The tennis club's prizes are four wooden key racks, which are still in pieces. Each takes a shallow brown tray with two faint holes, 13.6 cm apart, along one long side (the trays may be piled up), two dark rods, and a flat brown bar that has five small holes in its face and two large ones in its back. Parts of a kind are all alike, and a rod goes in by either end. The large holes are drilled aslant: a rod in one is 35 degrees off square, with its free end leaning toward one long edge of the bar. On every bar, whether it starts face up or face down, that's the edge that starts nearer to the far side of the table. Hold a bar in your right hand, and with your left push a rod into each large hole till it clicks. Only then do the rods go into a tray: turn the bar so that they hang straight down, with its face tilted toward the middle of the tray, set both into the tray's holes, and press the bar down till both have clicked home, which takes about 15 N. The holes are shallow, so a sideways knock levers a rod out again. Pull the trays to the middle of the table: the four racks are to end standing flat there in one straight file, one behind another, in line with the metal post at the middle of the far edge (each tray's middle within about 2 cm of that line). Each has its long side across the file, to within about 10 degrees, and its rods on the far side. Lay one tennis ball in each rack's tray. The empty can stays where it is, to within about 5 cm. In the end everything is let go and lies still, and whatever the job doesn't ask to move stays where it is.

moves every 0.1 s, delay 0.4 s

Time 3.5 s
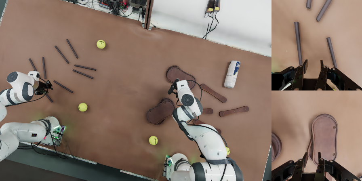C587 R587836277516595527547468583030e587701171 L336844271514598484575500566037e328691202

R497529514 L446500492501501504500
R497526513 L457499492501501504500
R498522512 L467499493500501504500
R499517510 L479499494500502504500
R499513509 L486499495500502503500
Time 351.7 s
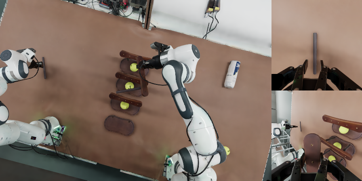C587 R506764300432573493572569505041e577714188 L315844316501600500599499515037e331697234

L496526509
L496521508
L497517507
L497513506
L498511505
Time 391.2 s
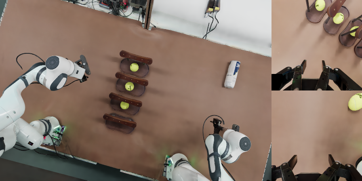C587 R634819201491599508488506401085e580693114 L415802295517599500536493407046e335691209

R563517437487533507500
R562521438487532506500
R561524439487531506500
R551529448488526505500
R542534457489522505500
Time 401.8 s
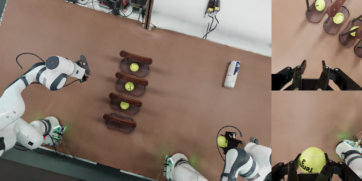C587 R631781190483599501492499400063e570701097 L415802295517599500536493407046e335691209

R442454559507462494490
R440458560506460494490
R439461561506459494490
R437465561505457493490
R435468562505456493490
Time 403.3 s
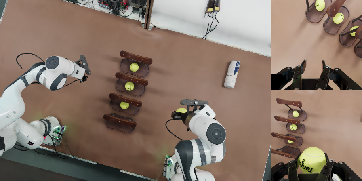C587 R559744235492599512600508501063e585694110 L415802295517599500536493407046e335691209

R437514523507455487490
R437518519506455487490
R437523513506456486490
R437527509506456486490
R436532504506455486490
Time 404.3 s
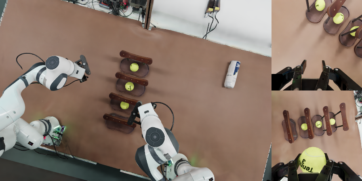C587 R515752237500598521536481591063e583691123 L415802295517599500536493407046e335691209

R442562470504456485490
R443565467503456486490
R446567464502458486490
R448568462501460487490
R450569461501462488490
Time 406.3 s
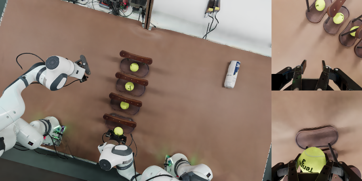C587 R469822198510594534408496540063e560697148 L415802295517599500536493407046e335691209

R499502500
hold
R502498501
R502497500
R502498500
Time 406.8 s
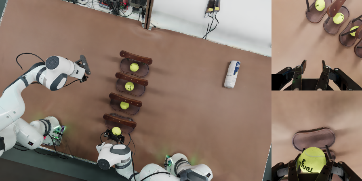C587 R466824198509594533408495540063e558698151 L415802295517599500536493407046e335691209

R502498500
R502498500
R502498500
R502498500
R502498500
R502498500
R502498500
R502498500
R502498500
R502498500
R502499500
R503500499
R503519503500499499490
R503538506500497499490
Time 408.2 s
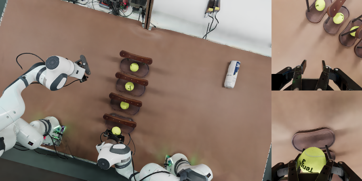C587 R465824199508594533408494540063e558698151 L415802295517599500536493407046e335691209

R503554511
R501566514
R500571516496501500490
R498570517496501500490
R495558514497501500490
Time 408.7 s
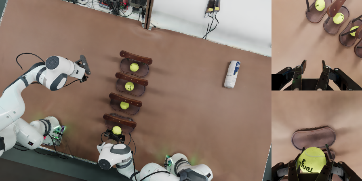C587 R467826200509593536407494537063e557699152 L415802295517599500536493407046e335691209

R491546512
R489533507
R488525504
R488520502
R489517501
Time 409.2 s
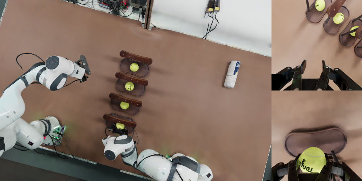C587 R471846205509593535407495536063e551705163 L415802295517599500536493407046e335691209

R490516501
R491516501
R491515502
R491515502
R491514502
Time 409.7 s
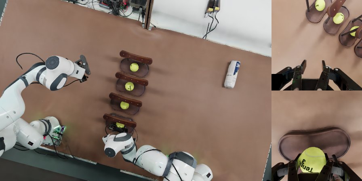C587 R470851206509593534407496536063e548708167 L415802295517599500536493407046e335691209

R491513502
R492513501
R492513501
R493512501
R494510501
R496505501
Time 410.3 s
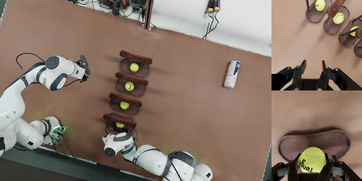C587 R470852207509593534407495536063e548709167 L415802295517599500536493407046e335691209

R498501501
hold
R502499499
R502499499
R502499499
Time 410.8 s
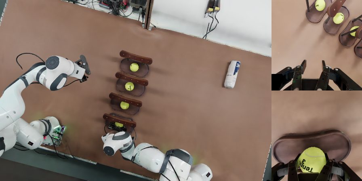C587 R468856207509594534407495537063e545712169 L415802295517599500536493407046e335691209

R502499499
R502499499
R502499499
R502499499
R502499499
R502499499
R502499499
R502499499
R502499499
R502499499
R502499499
R502499499500500500521
R502499499500500500521
R502499499500500500521
R502499499500500500518
R500498500500500500506
R499497501
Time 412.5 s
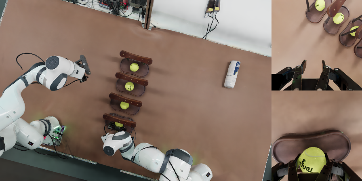C587 R467856207509594534407495537065e545712169 L415802295517599500536493407046e335691209

R499497502
R499497502
R499497501
R499498501
hold
hold
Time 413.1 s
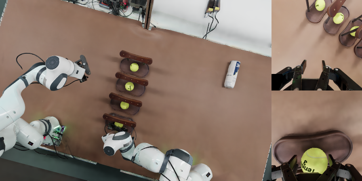C587 R468856206509594533407496537085e545712169 L415802295517599500536493407046e335691209

R499491495
R498482491
R496459480499501500500
R497439471
R503421468500505500500
R510411469502507500500
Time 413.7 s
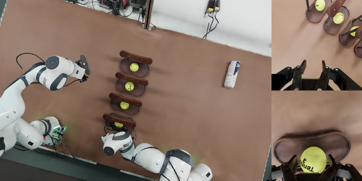C587 R467855207508594534407495537085e546710168 L415802295517599500536493407046e335691209

R529414485504517503500
R546421500504526506500
R561432516505534509500
R569441526505540511500
R575449529505543513500
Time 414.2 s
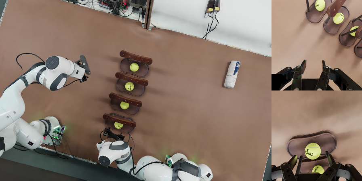C587 R463832197507594533410492543085e555701156 L415802295517599500536493407046e335691209

R577454530504544514500
R580461530502542515500
R582465530500540515500
R584474531498538515500
R584482531496536515500
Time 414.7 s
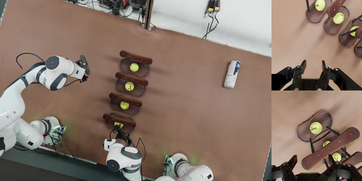C587 R484807205510593535439478576085e572692133 L415802295517599500536493407046e335691209

R583493531494534514500
R581502531493532514500
R571510528494529512500
R561515526495526511500
R543516520497521509500
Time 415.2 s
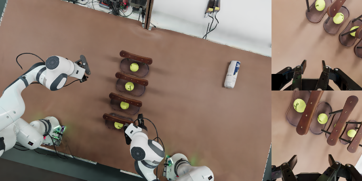C587 R516796220511595531488471595085e584692117 L415802295517599500536493407046e335691209

R529515515498517508500
R512511509498510506500
R500508505498506505500
R493505504498503504500
R491504504499501503500
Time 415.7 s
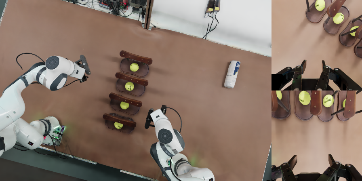C587 R544799231509597522525476594085e587693115 L415802295517599500536493407046e335691209

R491504504499501503500
R492504503498501503500
R493504503498500503500
R494503503
R495501503
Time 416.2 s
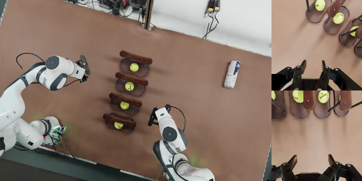C587 R548801232508597522531477592085e587692116 L415802295517599500536493407046e335691209

R496499503
R498497502
R499497502
R500498500
hold
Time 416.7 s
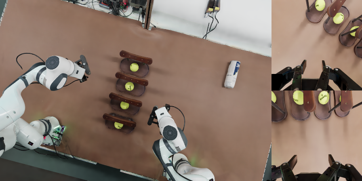C587 R546803232506598521533478592085e587692117 L415802295517599500536493407046e335691209

R501500498
R501500498
R501500498
R501500498
R501500498
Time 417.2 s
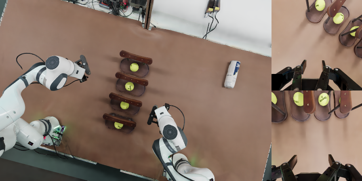C587 R545802233505598521532479592085e587692118 L415802295517599500536493407046e335691209

hold
hold
hold
hold
hold
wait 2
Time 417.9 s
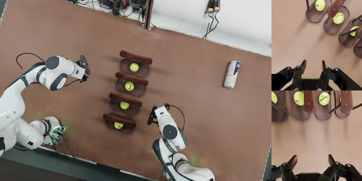C587 R546802233505598520532479592085e587692118 L415802295517599500536493407046e335691209

hold
hold
hold
hold
hold
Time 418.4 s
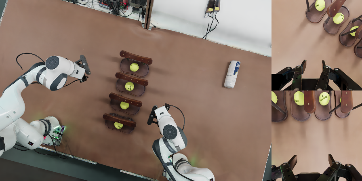C587 R546802233505598520532479592085e587692118 L415802295517599500536493407046e335691209

hold
hold
hold
hold
hold
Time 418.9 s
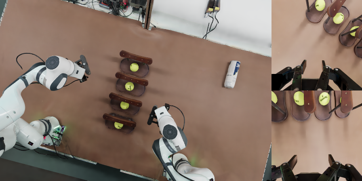C587 R545802233505598520532479592085e587692118 L415802295517599500536493407046e335691209

done
